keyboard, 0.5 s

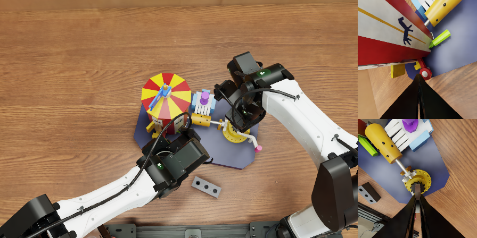R 168 783 269, -1 100 1, 72 0 70, 8. L -48 800 211, -13 76 64, 60 58 -56, 0. Camera 886, 0 94 33, 100 0 0

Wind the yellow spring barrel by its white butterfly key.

R> e19 x8
